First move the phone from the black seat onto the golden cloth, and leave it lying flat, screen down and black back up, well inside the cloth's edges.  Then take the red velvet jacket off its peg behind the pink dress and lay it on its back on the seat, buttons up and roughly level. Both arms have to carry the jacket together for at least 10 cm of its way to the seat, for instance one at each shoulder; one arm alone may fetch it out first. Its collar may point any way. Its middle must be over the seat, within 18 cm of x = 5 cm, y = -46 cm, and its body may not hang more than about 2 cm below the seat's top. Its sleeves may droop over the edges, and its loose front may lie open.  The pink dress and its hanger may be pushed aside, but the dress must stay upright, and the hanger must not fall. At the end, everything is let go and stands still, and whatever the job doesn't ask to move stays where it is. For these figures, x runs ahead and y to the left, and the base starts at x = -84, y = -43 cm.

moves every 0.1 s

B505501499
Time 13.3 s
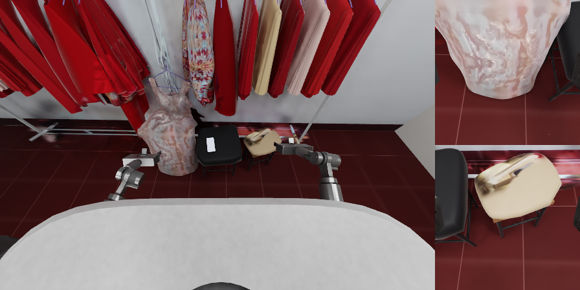C556 R606700387498570571600503500094e612654252 L395707376500567574600500500094e389656239 E500556

R502497501 L501499502 B510501500
R502497501 L501499502 B515502500
R501498501 B518502500
R501497501 B519503500
R501497501 B519503500
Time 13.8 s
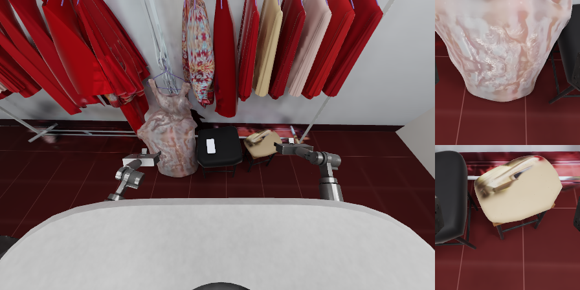C556 R608704385498570571600503500094e614658250 L397711373500567574600500500094e391660236 E500556

B519503500
B519503500
B519503500
B519503500
B519502500
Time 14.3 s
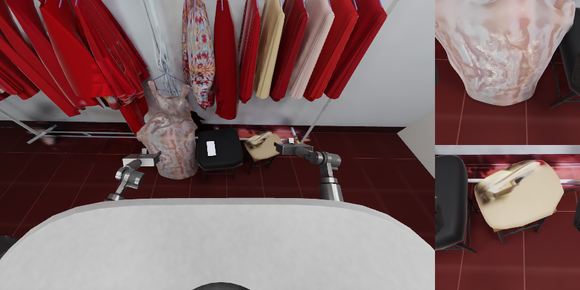C556 R607700385498570571600503500094e614654249 L395707371500567574600500501094e391656234 E500556

B519502500
B519502500
B519503500
B519503500
B519503500
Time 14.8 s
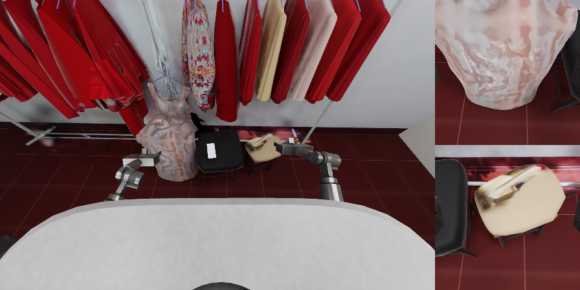C556 R602701388498570571600503500094e609655252 L391707375500567574600500500094e387657238 E500556

B519503500
B519503500
B519503500
B519503499
B519503500
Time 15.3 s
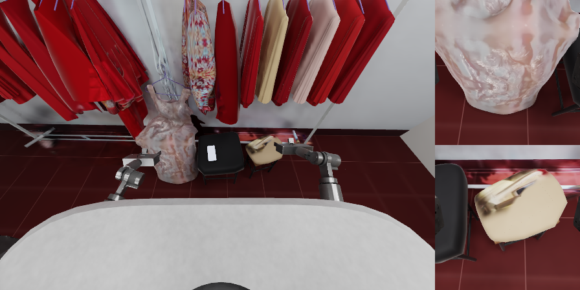C556 R606700389498570571600503500094e612654253 L394707376500567574600500500094e389656239 E500556

B519503500
B519502500
B519502500
B519502500
B519503500
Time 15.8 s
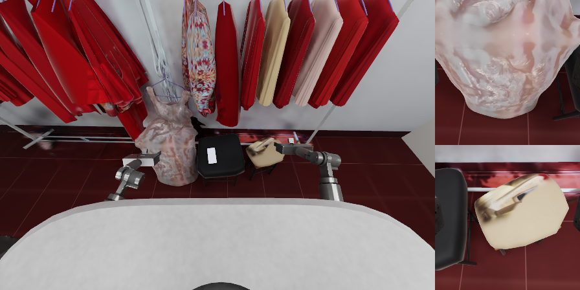C556 R606701387498570571600503500094e613655252 L395707375500567574600500500094e390657238 E500556

B519503500
B519503500
B519503500
B519503500
B519503500
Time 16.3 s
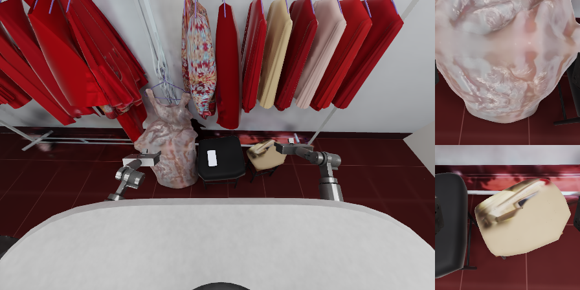C556 R604700386498570571600503501094e611654250 L393707372499567574600500501094e389656235 E500556

B519503500
B519503500
B519503500
B519503499
B519502500
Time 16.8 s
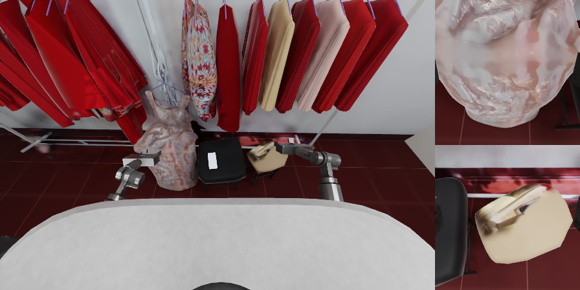C556 R599702387498570571600503500094e606655252 L388708375500567574600500500094e383657237 E500556

B519502500
B519502500
B519503500
B519503500
B519503500
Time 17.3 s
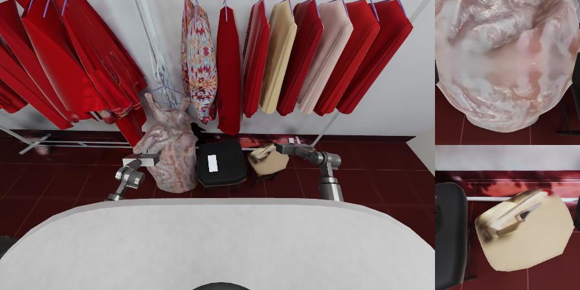C555 R605699389497570571600503501094e612653254 L394705375499567574600500501094e390655237 E500556

B519503500
B519503500
B519503500
B519503500
B519503500
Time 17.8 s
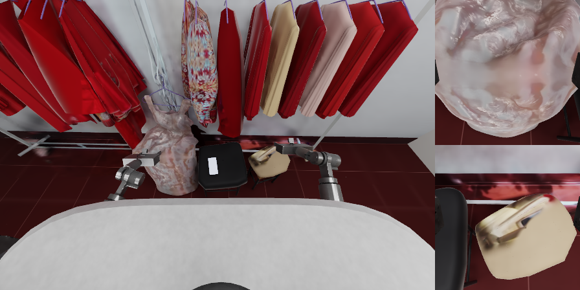C556 R604700391496570571600503502094e613654255 L393707373498567574600500502094e391656236 E500556

B519503500
B519503500
B519502500
B519502500
B519502500
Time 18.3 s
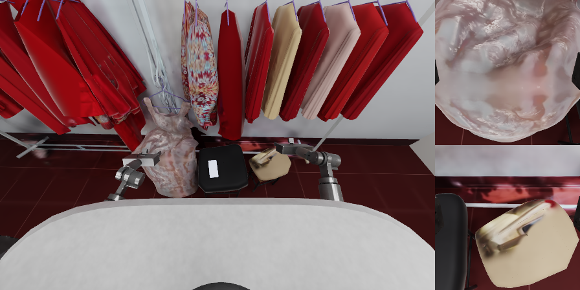C556 R605702387498570571600503500094e611656251 L393708374500567574600500500094e388658237 E500556

B519503500
B519503500
B519503500
B519503500
B519503500
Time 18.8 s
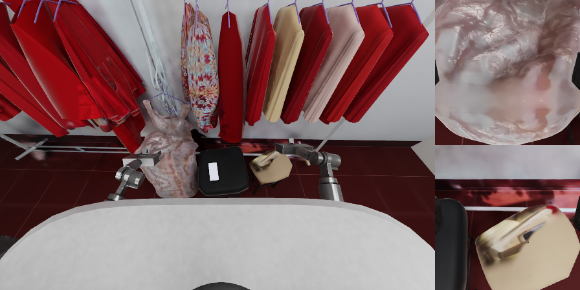C556 R607701390498570571600503501094e615655254 L396707376499567574600500501094e392657239 E500556

B519503500
B519503500
B519503500
B514502500
B509501500
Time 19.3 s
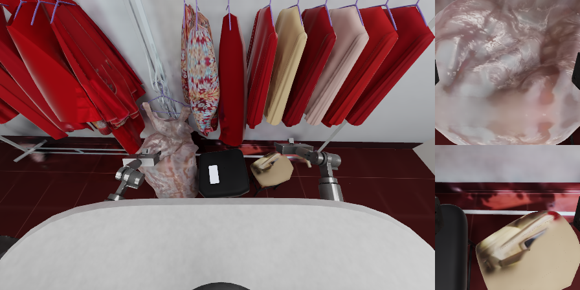C556 R608701392498570571600503499094e614655257 L397708381500567574600500500094e391657244 E500556

hold
hold
hold
hold
L508506500499501500500e503500502
L531521500496503498500e511501508
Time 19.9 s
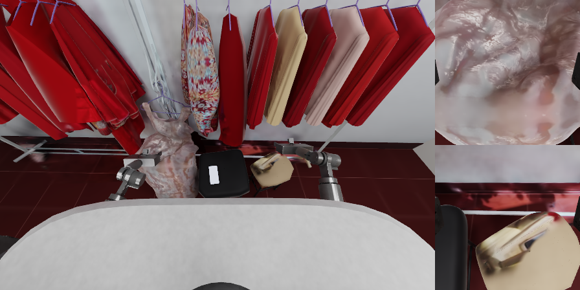C557 R604704387498570571600503500094e610658251 L395713373501568573600500499094e390660238 E500556

L561537498493505497500e521501516
L588547495490508497500e530501522
L608550490489511498500e537499528
L619545486490513499500e542496531
L620536481491515501500e544493532
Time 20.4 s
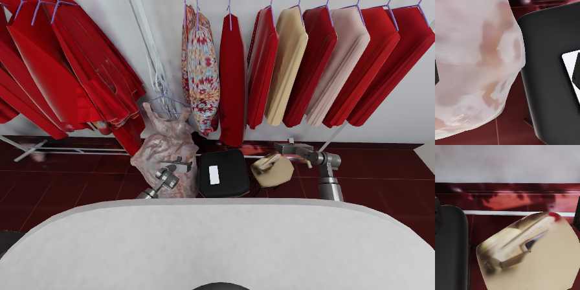C557 R604704387498570571600503500094e610658251 L447738368515580558598495481094e406659250 E500556

L613526479493515503500e544490531
L599517480496514504500e541488528
L580509483498513504500e535488524
L558504487499511504500e526489518
L533501493500506503500e516493511
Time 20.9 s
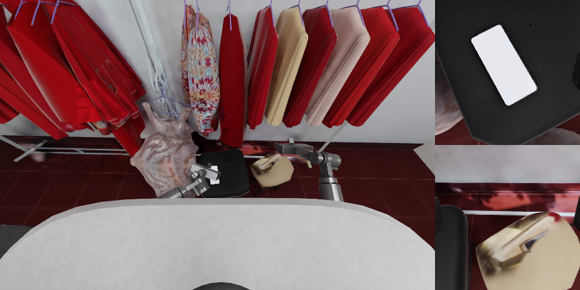C557 R604704387498570571600503500094e610658251 L489745359522585548592499460094e424654262 E500556

L512499498e506497504
L503499500
hold
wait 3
R495503497498498505500 L500503501498499500500
R490505494496496509500 L499507502497497501500
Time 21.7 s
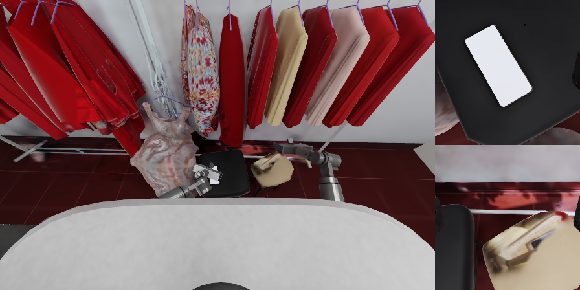C557 R601704386493571570600508503094e611657251 L491746359521586547592499460094e426653265 E500556

R490506492495496510500 L499508502496496502500
R490506492495495511500 L500508502496496502500e501491523
R490505492496495511500 L501507503496496501500e499490526
R490505493496496511500 L498507504496497502500
R489506492495496511500 L500507503496496502500
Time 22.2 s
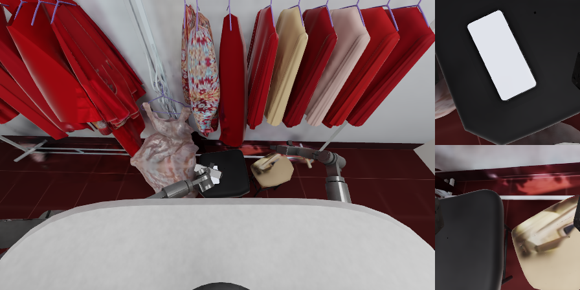C557 R595707381473573562596528509094e617656253 L490751359514590541595500468094e429648275 E500556

R489505492495495511500 L502507503496496501500
R490505493496495511500 L501507502496496501500e507485523
R490505493496496511500 L500507503496496501500e508483525
R489505492495496511500 L499507504496497502500
R489504493495495511500 L500507503496496502500
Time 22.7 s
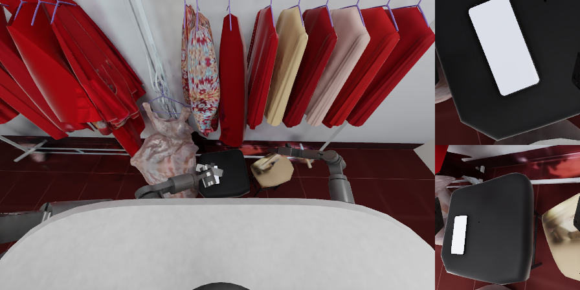C557 R589710377453571553587548514094e620655257 L490755360509594534597500475094e436640285 E500556

R489504493496495511500 L502506503496496501500
R490504493496496511500 L499506505496496502500
R490505493495496510500e505515510 L497506507497496502500e503508512
R490507493495495510500 L500510503496496502500
R489506492495495511500 L500511501495496502500
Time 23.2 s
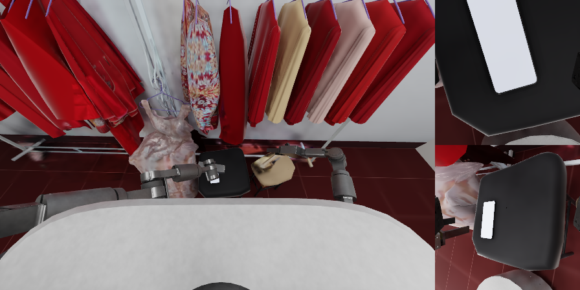C556 R586702378435564541574565517094e625649268 L493748366504596528599500484094e443626301 E500556

R489506493496496511500 L500510503496496501500
R489507493496496511500 L500510503496496501500
R490507493495495511500 L500510502496496502500
R490506493496495511500 L500509502496496502500
R489506493496495511500 L500510502495496502500
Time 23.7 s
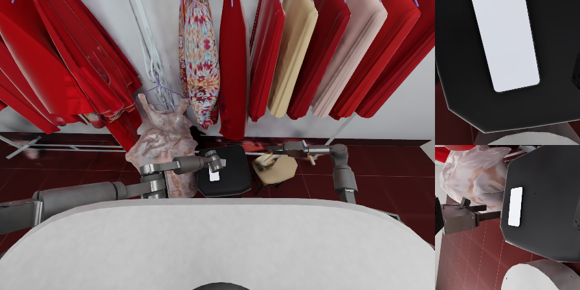C556 R579692369420552530558580516094e626647270 L493741363501598521600501490094e443622301 E500556

R489507492495495511500 L500510503495496502500
R490506493496496510500 L499509502496496501500
R495504497498498506500 L501507502497497502500
R494504496497497506500 L501508502497497502500
R490506493496496509500 L500509503496497502500
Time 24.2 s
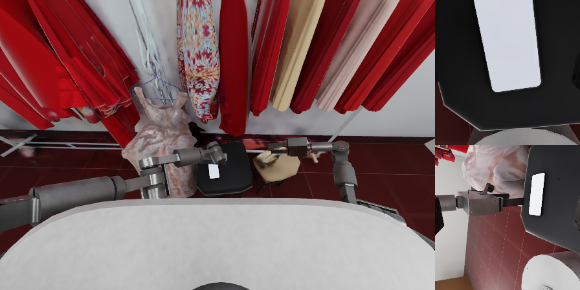C556 R573681368411541522544589513094e622644276 L490731366498599514600503495094e440617308 E500556

R489506493496496511500 L499509502496497500500
R494504496498497506500 L501507502497498502500
R495504496498497506500 L501507502497497502500
R492505494497497508500 L501508502496497502500
R492506494496497509500 L501508503496497502500
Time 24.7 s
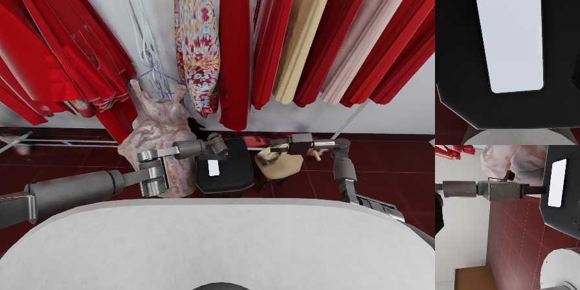C556 R576670363405529515530595510094e629643279 L496722365496600508600504500094e446612311 E500556

R493505495497497507500 L501507503496497502500
R493504496497497506500 L500507502497497502500
R493504496497497506500 L500506502497498502500
R494504496498497506500 L501506502497498502500
R495504497498498506500 L501506502497498502500
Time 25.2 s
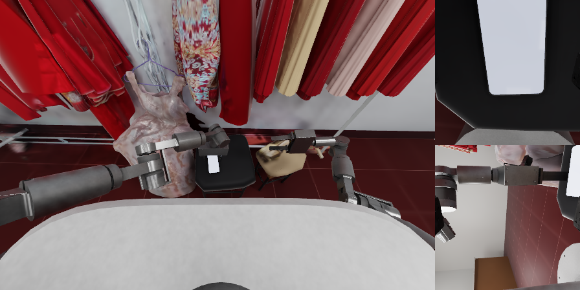C556 R567661359402518508519598506094e621643280 L490713364494600503600506504094e441608312 E500556

R496504497498498505500 L501506501497498502500
R496504497499498504500 L500505502498498502500
R497503498499499503500 L500504502
R496503498499499503500 L501504501498499501500
R496503498499498503500 L501504500
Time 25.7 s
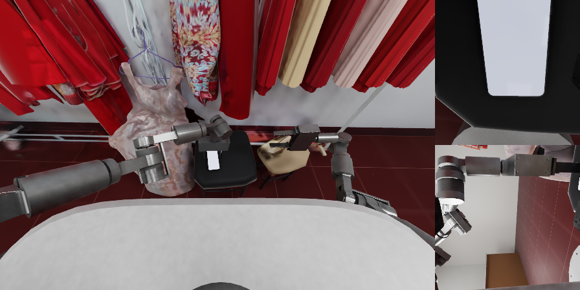C556 R566648359401512504512599503094e621640283 L491702365492600500599508507094e442601315 E500556

R497503498499498503500e496506503 L500504501499499500500e500504502
R498501498 L500502501
R498502498499499502500 L500502500499499501500
R497502498499499503500e496521503 L500502500e500513505
R497503498499499503500 L500504501498499501500
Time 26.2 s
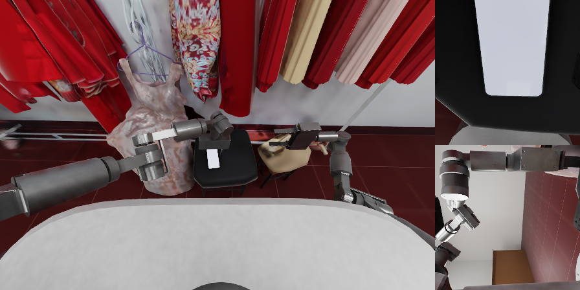C556 R567646356400507502507600501094e621642282 L494699363491600498599509508094e444600315 E500556

R498503498 L500504501
R498503499499499502500e498507502 L500503501
R497501499499499503500 L500502501499499500500
R497501498499499503500 L500502500
R498503498499499503500 L500503501499499501500
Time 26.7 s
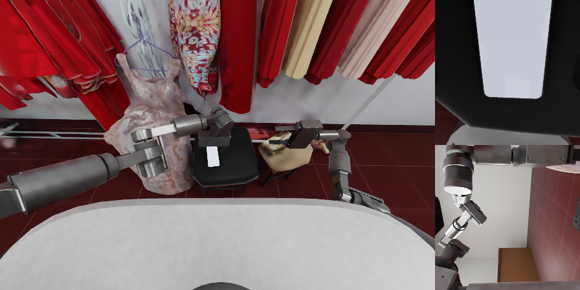C557 R564640356400503501503600500094e618641284 L492694365491600496599509509094e442597319 E500556

R498501498 L500503500
R498503499500499501500e498507502 L500503500
hold
hold
hold
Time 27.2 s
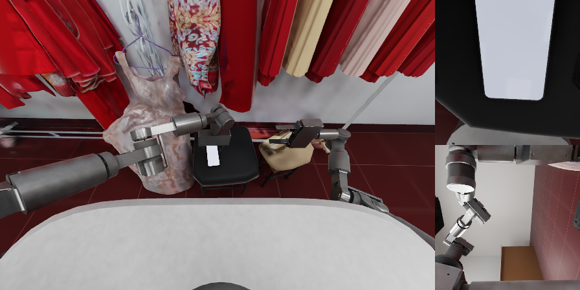C556 R561637355400501499501600499094e615640284 L489691364491599496599510510094e440595317 E500556

hold
L500506499500500499500
L500511499501500498500
L500512499501500498500
L499512498501500498500e493522492
L500510498501499498500e494524490
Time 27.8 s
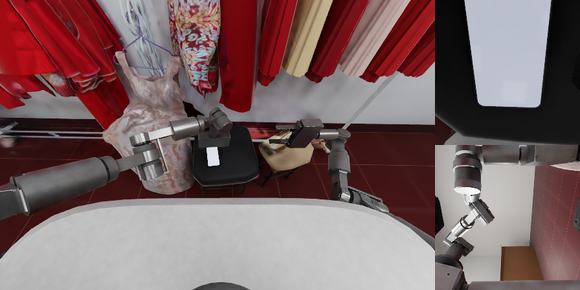C556 R561637355400501499501600499094e615640284 L490695364494600498599506510094e437600315 E500556

L500510498500499498500
L500507499
L499507499501500499500e498514492
L500507499e498517491
L500507498500500499500
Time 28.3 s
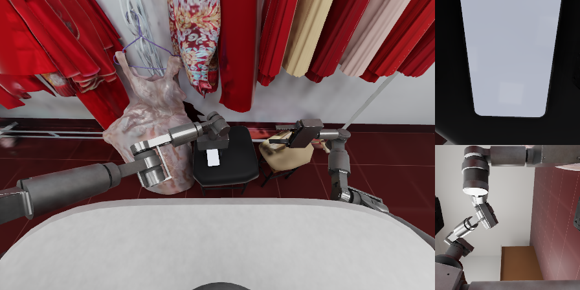C556 R561637355400501499501600499094e615640284 L489698363496600499599504511094e436607312 E500556

L500506499
L500506499500500498500
L500505499e498511494
L499504500e500510493
L499505499
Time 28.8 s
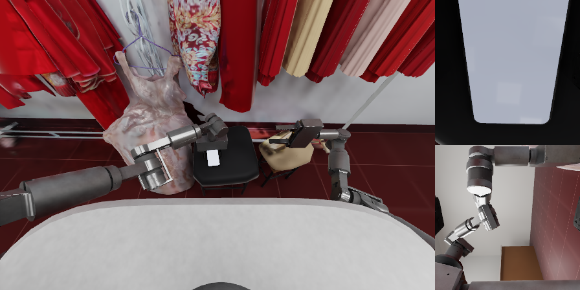C556 R561637355400501499501600499094e615640284 L489701363498600499599502511094e435610310 E500556

L501504499501500499500
L500504500
L499504499
L500504499
L500503500500500499500
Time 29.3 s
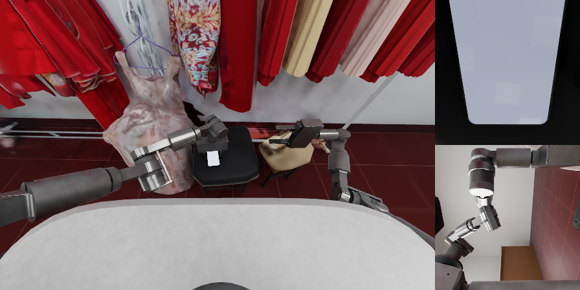C556 R561637355400501499501600499094e615640284 L490702362499600500599501511094e435612309 E500556

L500503500
L500504499
L500504499501500499500
L500504500
L499504500
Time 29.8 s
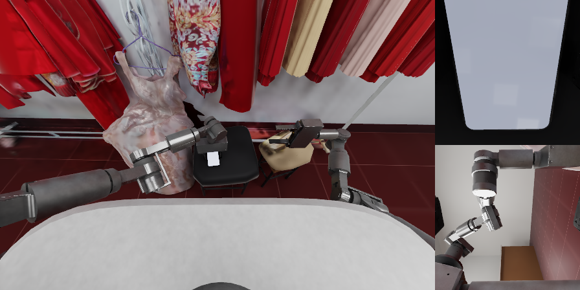C556 R561637355400501499501600499094e615640284 L490703362501600501599499511094e433613309 E500556

hold
hold
hold
hold
L500500500500499500466
L500500500500500500466
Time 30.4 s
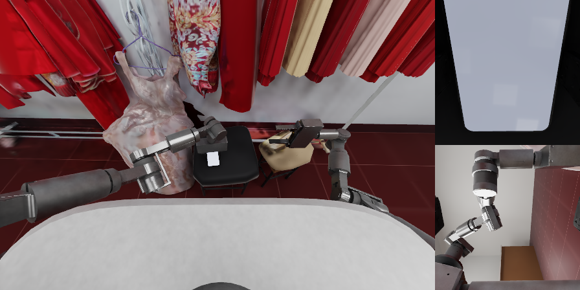C556 R561637355400501499501600499094e615640284 L490704362501600501599499511075e433613309 E500556

L500501500500500500484
L500501500500500500486
L500500500500500500486
L500500500500500500486
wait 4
L500495499e497501501
L499482497499499500490e491502503
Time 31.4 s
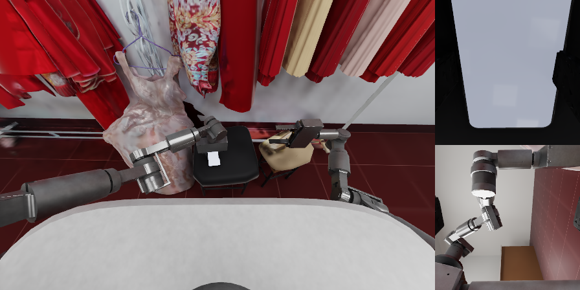C556 R561637355400501499501600499094e615640284 L490702362501600500599499511065e432614309 E500556

L497469495499499499494e484502505
L493463492e479504506
L491466490e481503505
L500500500
L500500500
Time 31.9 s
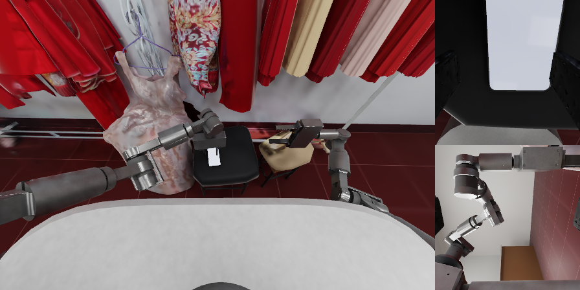C556 R561637355400501499501600499094e615640284 L488691359501600500599499512061e426614311 E500556

L499492497
L499495499
hold
hold
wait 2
L502506502500500500533
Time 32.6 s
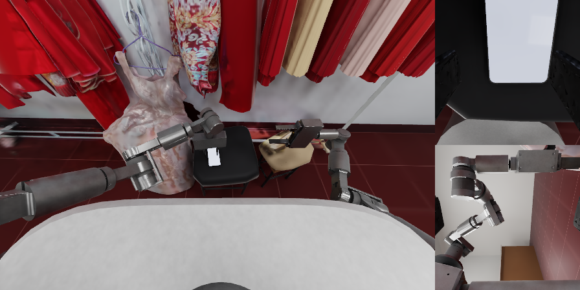C556 R561637355400501499501600499094e615640284 L488689359501600500599499512070e426614311 E500556

L503512504500500500533
L504513504500500500515
L504512504
L504511503
L504510503e511501496
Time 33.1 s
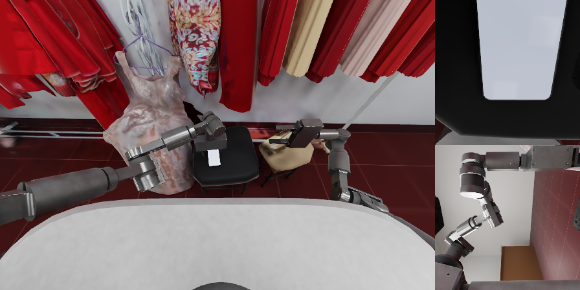C556 R561637355400501499501600499094e615640284 L489695361501600500599499512094e429614310 E500556

L503509503e511500496
L504508502
L503507502
L502506501
L500506500
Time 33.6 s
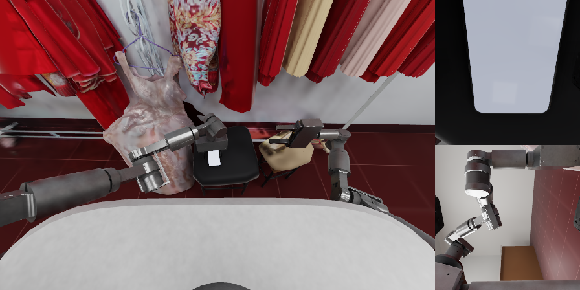C556 R561637355400501499501600499094e615640284 L490699362501600500599499513094e432613309 E500556

L500506500
L500506500
L500505500
L500505500
L500504500
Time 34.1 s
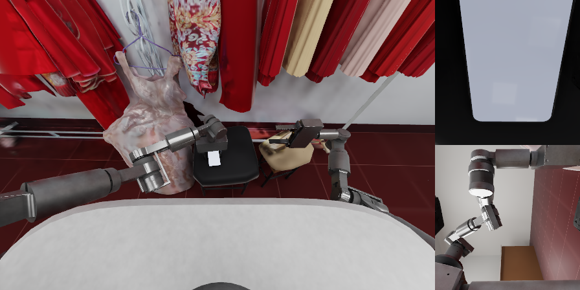C556 R561637355400501499501600499094e615640284 L490701362501600500599499513094e433613309 E500556

L500504500
L500504500
L501503500
L501503500
L500503500
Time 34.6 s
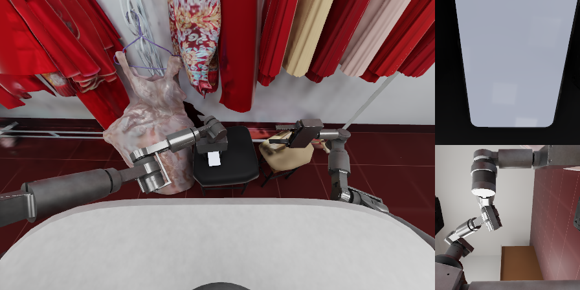C556 R561637355400501499501600499094e615640284 L490703362501600500599499513094e434613309 E500556

L500503500
L500504500
L500504500
L500503500
L500503500
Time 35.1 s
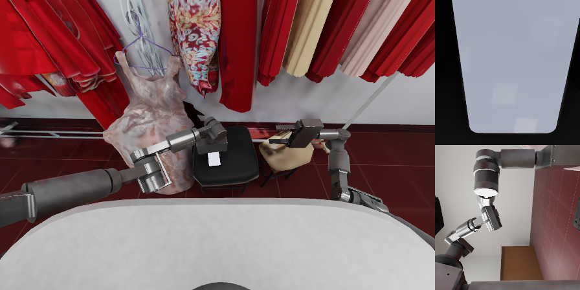C556 R561637355400501499501600499094e615640284 L490705362501600500599499513094e434613309 E500556

L500503500
hold
hold
hold
hold
L500500500500500501466
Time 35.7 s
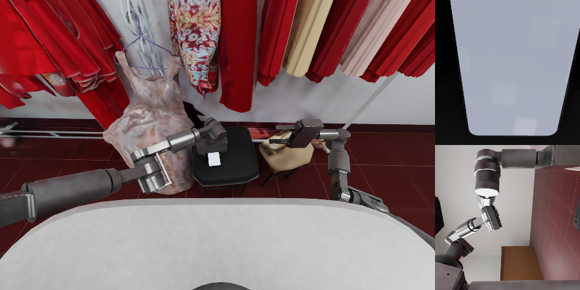C556 R561637355400501499501600499094e615640284 L490705362501600500599499513085e434613309 E500556

L500500500500500501466
L501500500500500500484
L500501500500500500486
L500501500500500500486
L500500500500500500486
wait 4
L500495500e497501501
L499482498e490503503
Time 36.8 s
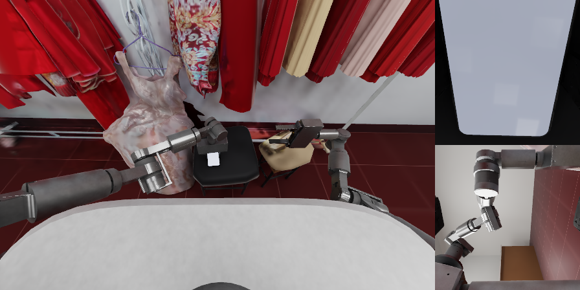C556 R561637355400501499501600499094e615640284 L491703361501600499599499512075e434613309 E500556

L497469494e483505504
L494463491e479506505
L492465489e480505504
L493477492e486503503
L496492497e494502501
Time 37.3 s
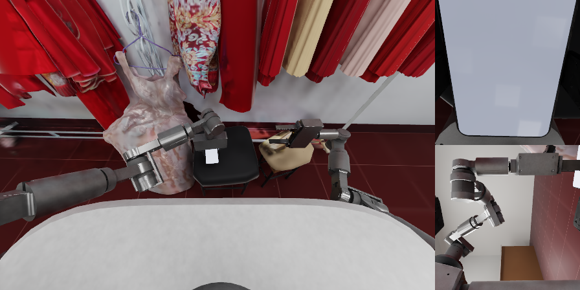C556 R561637355400501499501600499094e615640284 L488688357501600499599499512075e426615310 E500556

hold
hold
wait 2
L506501496499501498490e499502499
L521504485496505491490e499508495
L541506471492508482490e497515490
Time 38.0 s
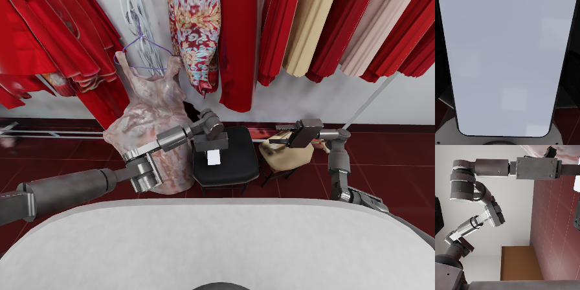C556 R561637355400501499501600499094e615640284 L494688353510599495599490507075e425617309 E500556

L559503459489510474490e497520485
L571492454488511467490e497524480
L577477455490510461490e496527476
L576460462493506457490e495529473
L569445474495502456490e495529470
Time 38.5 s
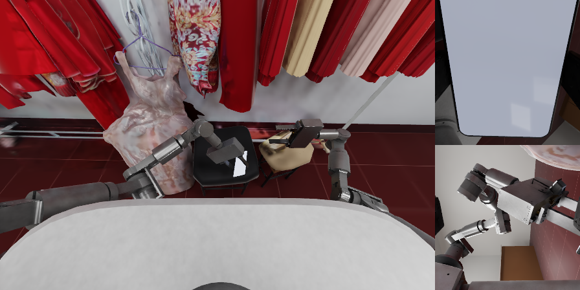C556 R561637355400501499501600499094e615640284 L531676333568570475571430497075e423630297 E500556

L555435489497497456490e496527469
L539431504500492459490e495526467
L521433516501488464490e496524468
L506441524502486469490e496520471
L496453526502486476490e497516475
